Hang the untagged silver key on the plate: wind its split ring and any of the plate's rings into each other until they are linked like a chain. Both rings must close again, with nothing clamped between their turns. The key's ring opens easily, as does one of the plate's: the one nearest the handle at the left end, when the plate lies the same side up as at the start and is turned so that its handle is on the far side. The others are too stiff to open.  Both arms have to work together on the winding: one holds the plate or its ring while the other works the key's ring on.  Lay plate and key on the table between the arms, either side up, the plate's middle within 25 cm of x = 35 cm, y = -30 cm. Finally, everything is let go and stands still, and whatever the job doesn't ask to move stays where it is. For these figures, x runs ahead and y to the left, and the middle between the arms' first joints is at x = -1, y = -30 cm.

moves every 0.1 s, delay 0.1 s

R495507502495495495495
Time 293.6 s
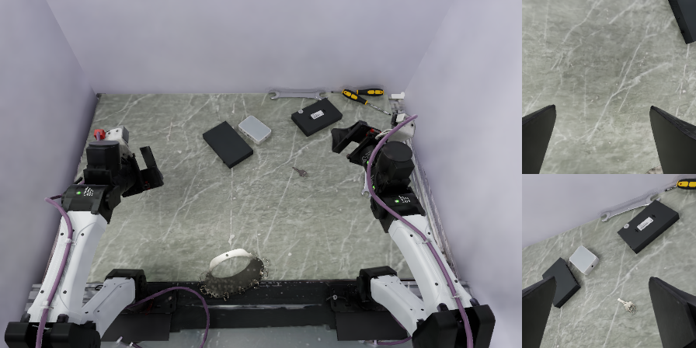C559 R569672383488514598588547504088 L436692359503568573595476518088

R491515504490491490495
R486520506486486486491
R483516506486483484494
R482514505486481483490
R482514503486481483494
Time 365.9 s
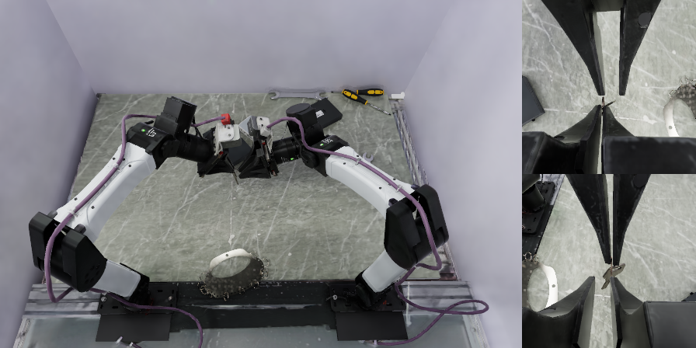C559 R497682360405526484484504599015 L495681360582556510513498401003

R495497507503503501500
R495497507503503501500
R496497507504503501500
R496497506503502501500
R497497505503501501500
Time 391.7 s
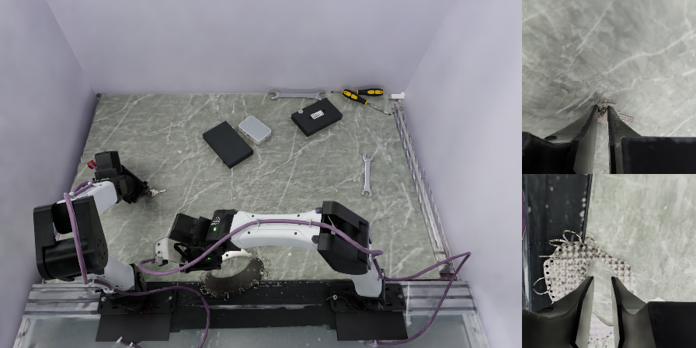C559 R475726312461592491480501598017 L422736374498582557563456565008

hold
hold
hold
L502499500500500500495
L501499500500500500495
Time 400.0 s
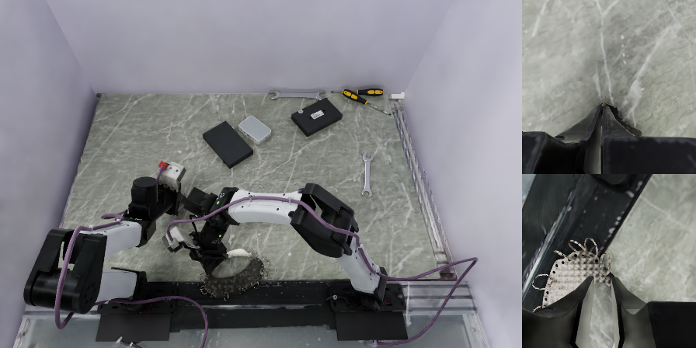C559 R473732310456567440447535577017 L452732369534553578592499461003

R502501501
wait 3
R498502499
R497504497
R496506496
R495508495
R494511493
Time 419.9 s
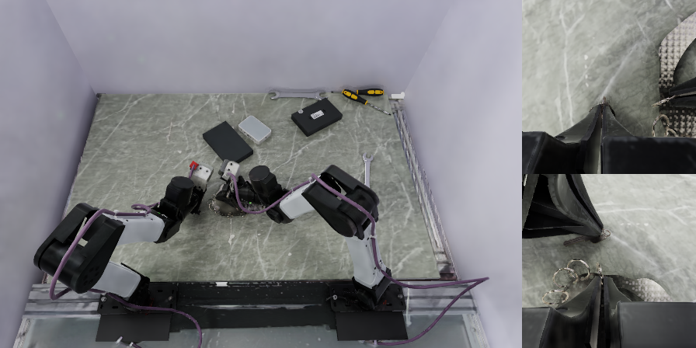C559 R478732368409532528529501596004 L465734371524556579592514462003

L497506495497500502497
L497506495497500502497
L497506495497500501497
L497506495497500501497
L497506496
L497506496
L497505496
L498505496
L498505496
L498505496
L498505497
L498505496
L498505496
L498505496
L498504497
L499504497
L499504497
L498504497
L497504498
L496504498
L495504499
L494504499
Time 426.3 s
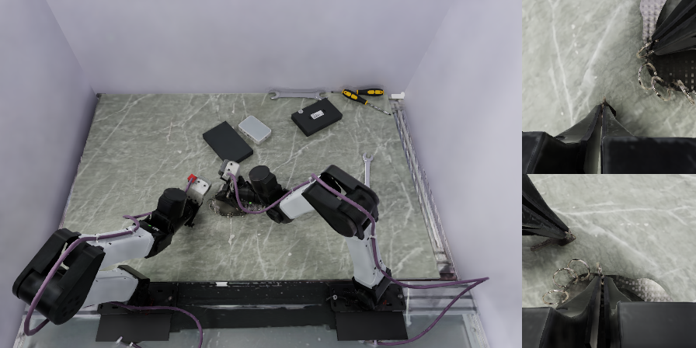C559 R478732368409532528529501596004 L463734361529558576587518453003

L506499499
L505499499
L505499499
L505499499
L505500499
L505499499
L505499499
L505499500
L505499500
L505499500
L505499500
L503499501500501498514
L502499502500501498506
L501498503496501499500
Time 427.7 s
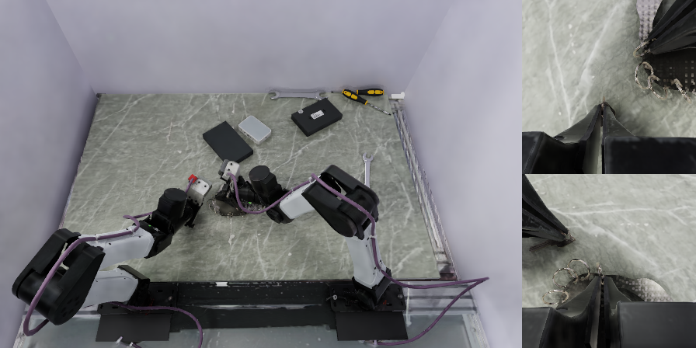C559 R478732368409532528529501596004 L463735360530559575586517452008

L501492509495501499500
L500492509492500501500
L501492509490501502500
L501492509489500503500
L501491510489500503500
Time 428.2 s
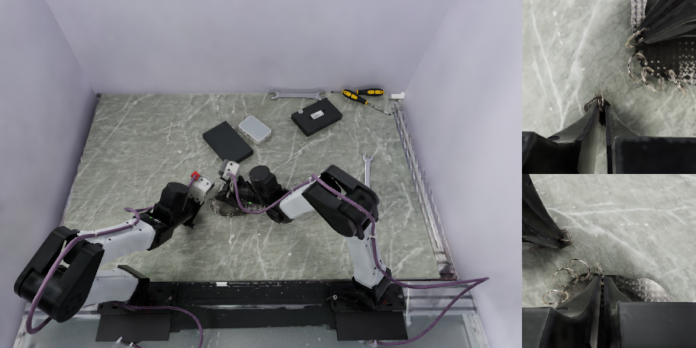C559 R478732368409532528529501596004 L464736359531569566584512448007

L501491510490500502500
L500491511491500502500
L500490512491500502500
L501490513491500502500
L501489513496500502500
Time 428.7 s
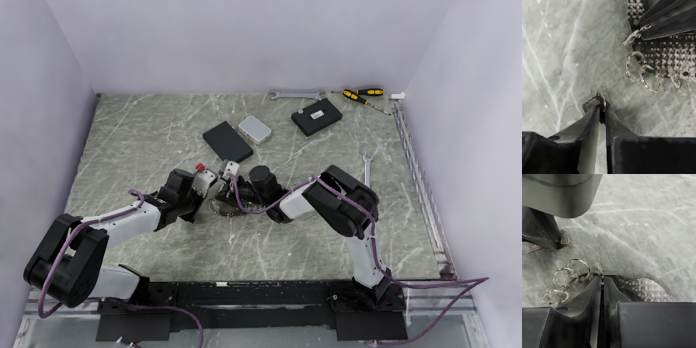C559 R478732368409532528529501596004 L464737359528582551583506445007

L501489514
L501488515504500499500
L501488517506500499500
L501488518507499498500
L502488519507499498500
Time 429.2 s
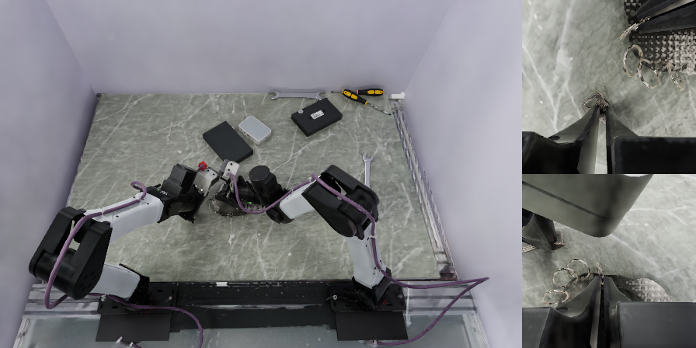C559 R478732368409532528529501596004 L464737357526586544583504444007

L502488519507499498500
L502488519507499499500
L502488519507499499500
L502489518507499499500
L503489517508499499500
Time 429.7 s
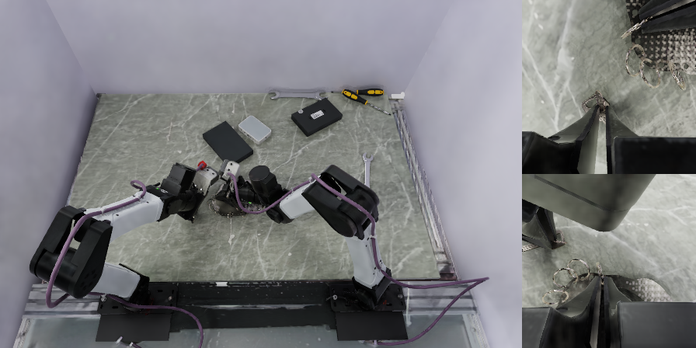C559 R478732368409532528529501596004 L463737358526586543583503444007

L503489515507499499500
L504489514507499498500
L505489514507500498500
L505491511506500498500
L504493508504500498500
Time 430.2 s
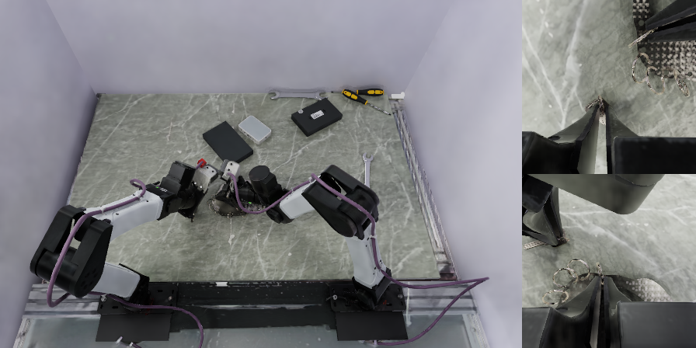C559 R478732368409532528529501596004 L463736359526585545583504444007

L503495504
L502497502
L501498500
hold
hold
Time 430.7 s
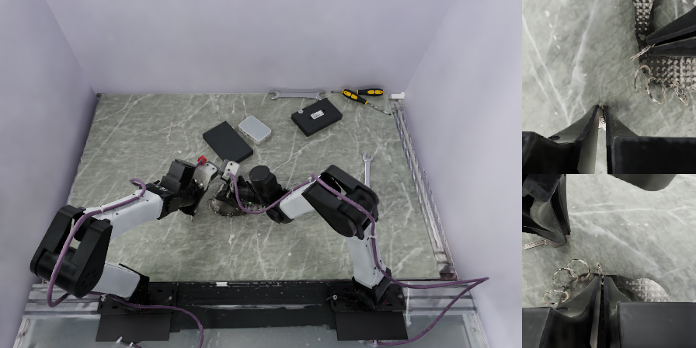C559 R478732368409532528529501596004 L464735362527583548583505444007

hold
L499499497
L498499496
L497500495
L497502493
L496504491
L495505489
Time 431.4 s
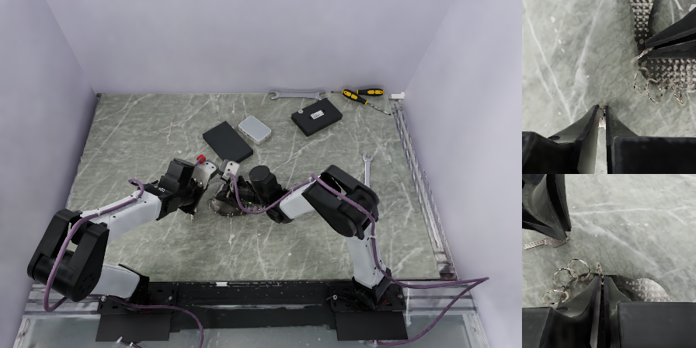C559 R478732368409532528529501596004 L464733362528582551583506445007

L495506489497500502500
L494509488496500502500
L494511488495500502500
L494512487495500502500
L494512487495500502500
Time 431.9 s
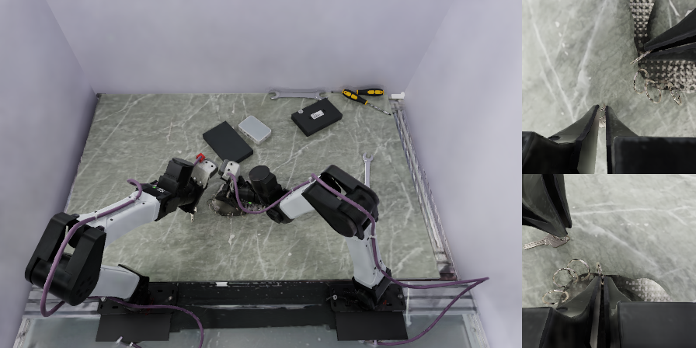C559 R478732368409532528529501596004 L465731363529580552583506445007

L494512487495500503500
L494512488495500502500
L495509490496500502500
L497506494
L499502498
hold
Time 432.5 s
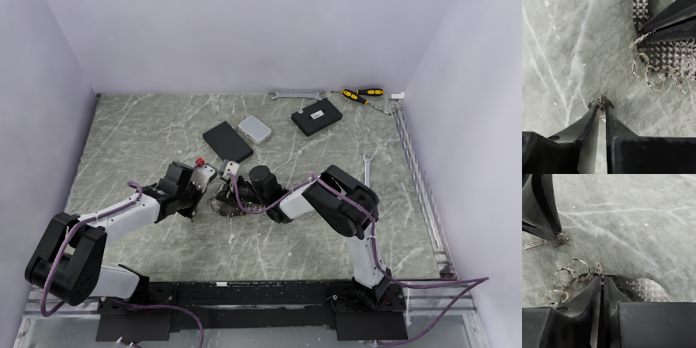C559 R478732368409532528529501596004 L463734360527583549583505444007

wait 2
L500500502500497500500
L500500502500494501500
L500500503500491501500
L501500503500489501500
L502500503499488501500
L504500503499488500500
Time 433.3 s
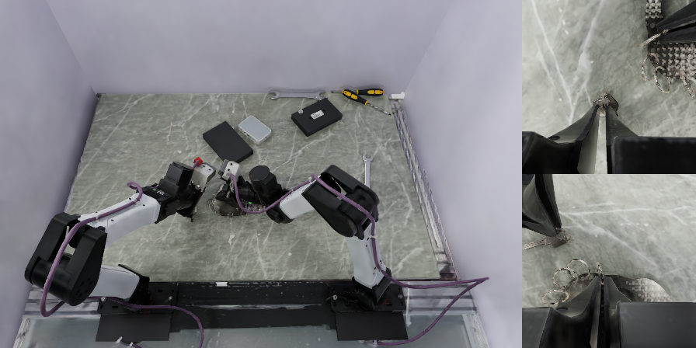C559 R478732368409532528529501596004 L462734360523583550586507449007

L504500504499491500500
L504498505500493499500
L505496506501496499500
L506495506501497499500
L507495506
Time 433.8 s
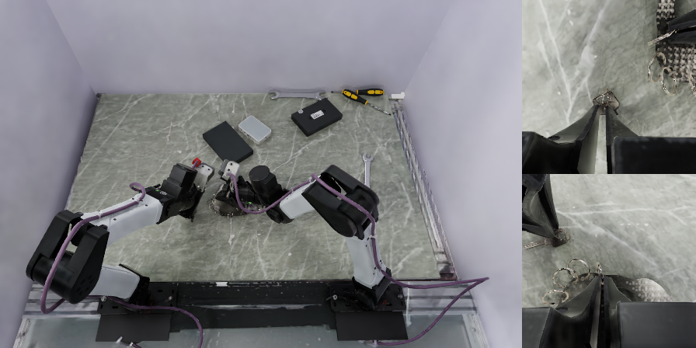C559 R478732368409532528529501596004 L461735359517584551590508456007

L507495506
L507496506
L504497504
L502499502
hold
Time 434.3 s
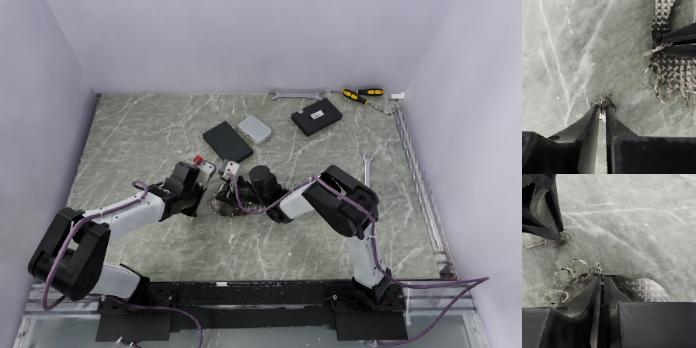C559 R478732368409532528529501596004 L463734361517584551590507458007

hold
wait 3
L500500500499501497500
L499500501497501493500
L499500501496501490500
L499500501495501488500
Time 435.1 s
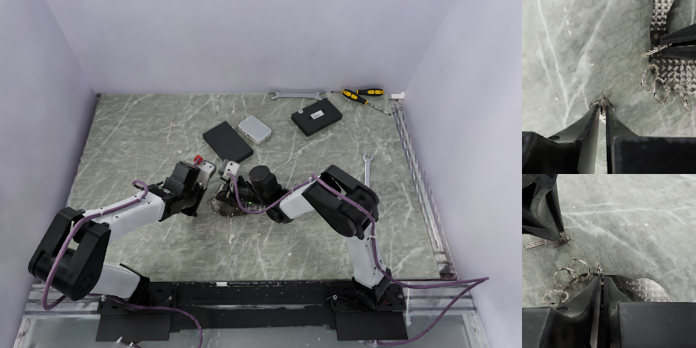C559 R478732368409532528529501596004 L463734361518584551591505458007

L501499500496502491500
L504499499497503493500
L505499498498503496500
L503500498499503497500
L501501498499502498500
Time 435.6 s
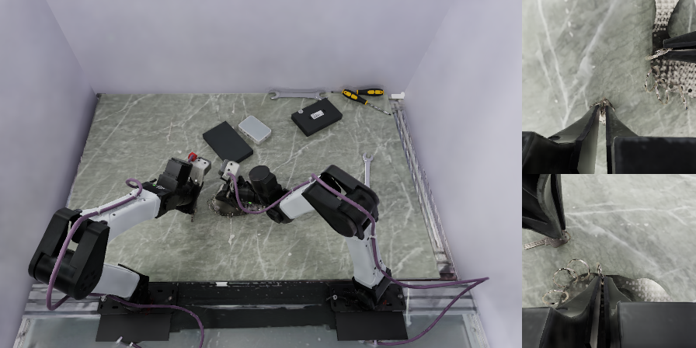C559 R478732368409532528529501596004 L462734361524584549591497459007

L501501498499502498492
L500501498499502498492
hold
hold
hold
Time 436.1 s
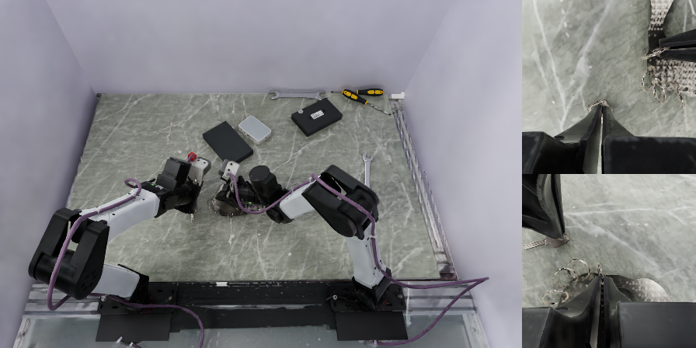C559 R478732368409532528529501596004 L463734361527584547591495458003

hold
hold
hold
hold
hold
hold
L499501499
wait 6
L500500499504501501497
L500500498508502501497
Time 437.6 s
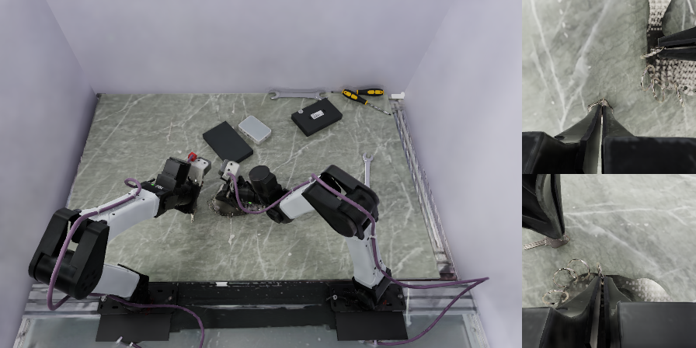C559 R478732368409532528529501596004 L463734361527584547590495457003

L501499497511504502497
L501499498512505502497
L503499499513506503497
L504498500514506503497
L503500501511504503497
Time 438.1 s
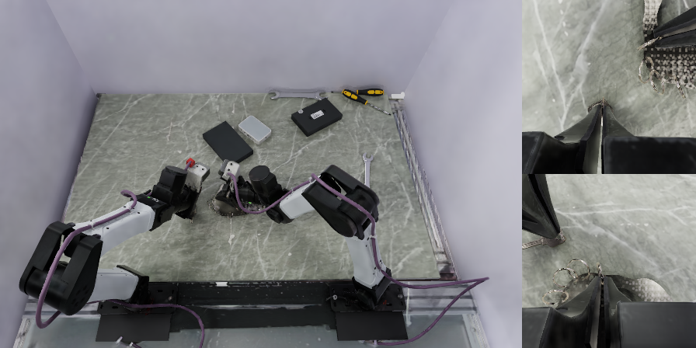C559 R478732368409532528529501596004 L463734360530577556589500454003

L503502501507503502497
L502504502504502502497
L501506501
L501508500
L501509499
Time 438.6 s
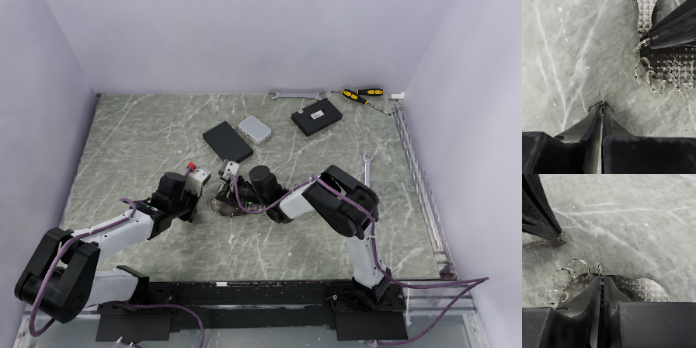C559 R478732368409532528529501596004 L463734360531572561587504451003

L499509499
L497509498498500502497
L496509498498500503497
L495510498497500503497
L495510498497501503497
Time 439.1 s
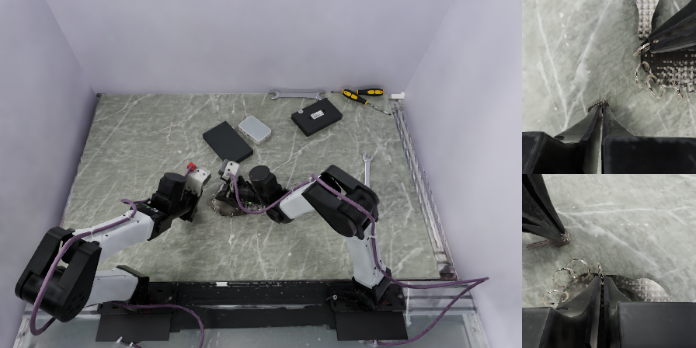C559 R478732368409532528529501596004 L463734361532571563587504451003

L494510498497501503497
L492509498497500503497
L493509498497500502497
L495510497496501502497
L497509496496501502497
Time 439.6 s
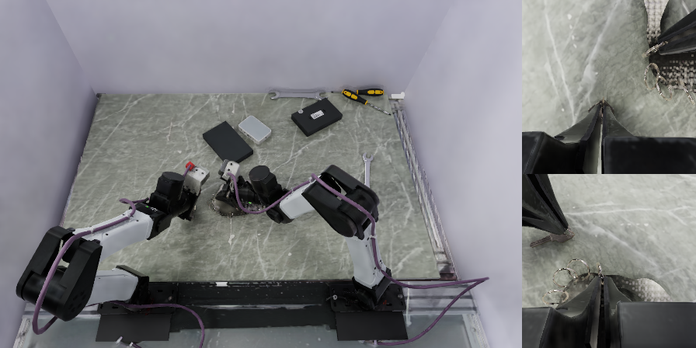C559 R478732368409532528529501596004 L462733362531571564587506452003

L498509495496501502497
L498510494496501502497
L498509495496501502497
L498509494496501502497
L498509494496501502497
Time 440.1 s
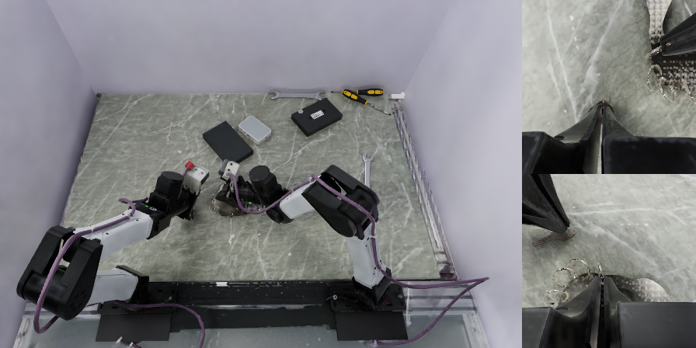C559 R478732368409532528529501596004 L462733363531570564587506451003

L498509493495500501497
L498509492495500501497
L498509492495500501497
L498509492495500501497
L498509492495500501497
L497509492495500501497
L497509492494500500497
L497509491493500498497
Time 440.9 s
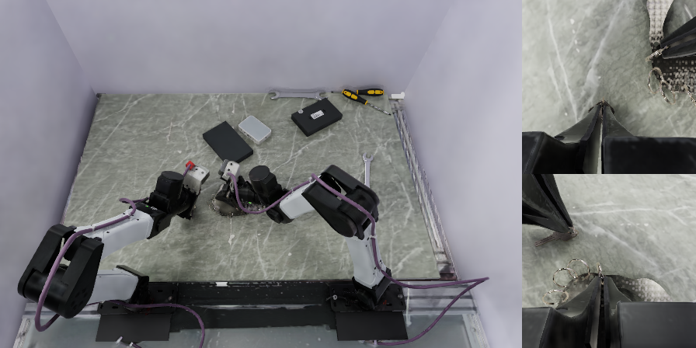C559 R478732368409532528529501596004 L462734363531570564587506451003

L497509492492500497497
L497509491492500496497
L496509492492500497497
L496509492493500499497
L495509493493500500497
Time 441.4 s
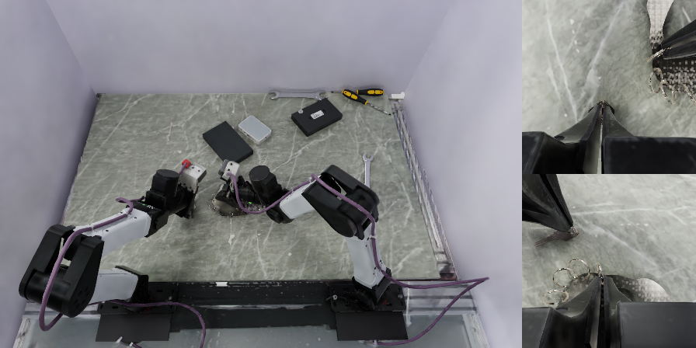C559 R478732368409532528529501596004 L462733363535570563587501450003

L494508493494500501497
L493509494494500502497
L492508494495500503497
L491508495495499503497
L490508495495499503497
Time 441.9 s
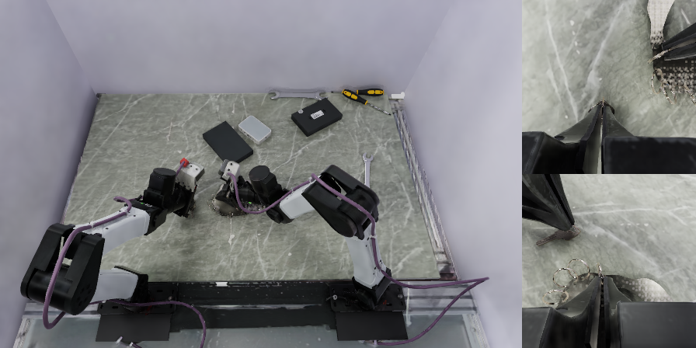C559 R478732368409532528529501596004 L461733364538569561586498449003

L491508495495499504497
L492508494495499504497
L493508493495499504497
L493508493495499504497
L493508493495498504497
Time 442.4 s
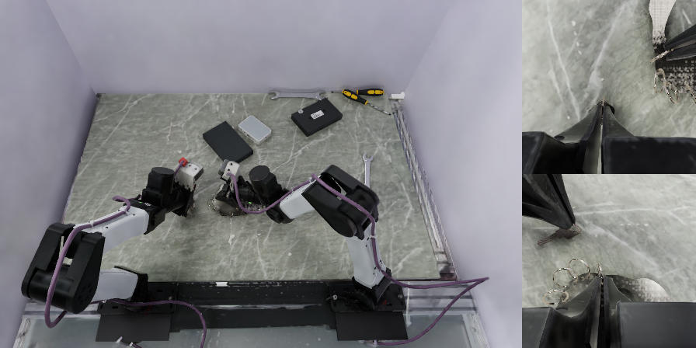C559 R478732368409532528529501596004 L461733364539569561586497449003

L493508493496499504497
L493508493496498503497
L494508493496498503497
L494508493496498503497
L494508493496498503497
L494508493496498503497
L494508493496498503497
L494508493496498503497
L495507493494498505497
L497507492491498507497
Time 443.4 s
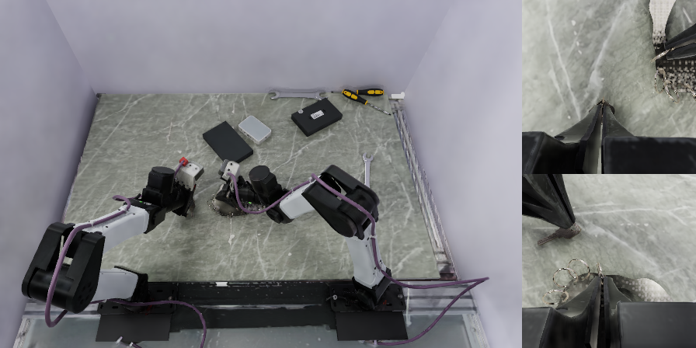C559 R478732368409532528529501596004 L461733364538570560586497449003

L498507492489498509497
L499507492488498510497
L501507490488498510497
L501506489488498509497
L502506489488498509497
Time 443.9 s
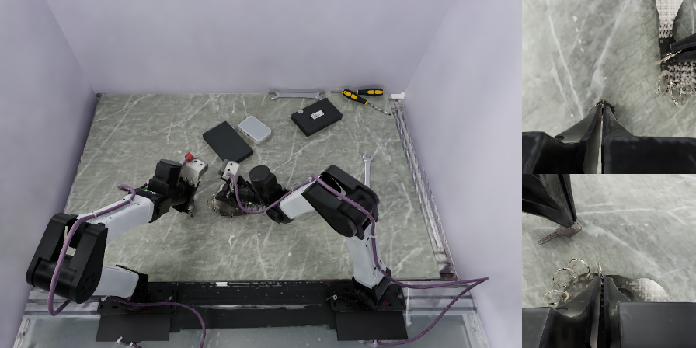C559 R478732368409532528529501596004 L461734365531578554586501450003

L503506488488498508497
L504505488488498508497
L505505487488498507497
L503504488490497505497
L501504489492497502497
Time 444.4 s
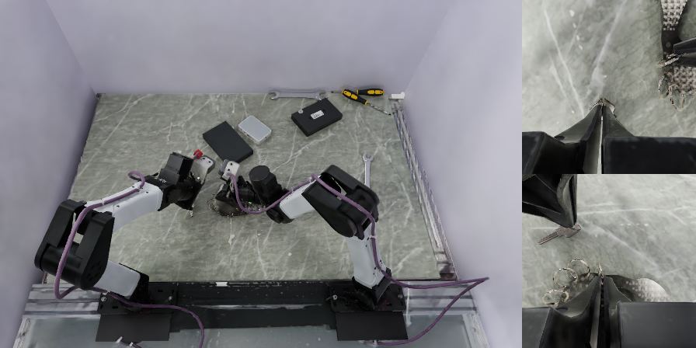C559 R478732368409532528529501596004 L461734365521586546586506450003

L500504490494498500497
L500504491496498499497
L499504493496498499497
L499504494497499499497
L499504495497499499497
